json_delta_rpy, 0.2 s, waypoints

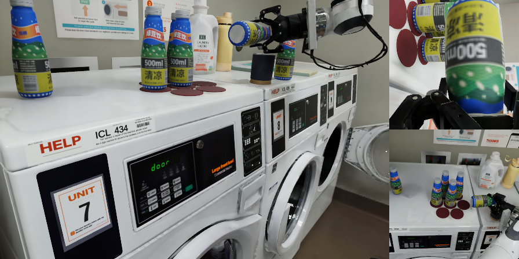R 652 -352 162, 75 62 -20, 21 6 98, 63. Camera 202 432 145, 61 -72 -33, -75 -66 5

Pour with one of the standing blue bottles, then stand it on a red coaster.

{"arm": {"position": {"x": -0.1, "y": 2.0, "z": 0.1}, "rotation": {"roll": -0.7, "pitch": -0.1, "yaw": 0.0}, "grip": 0.27}}
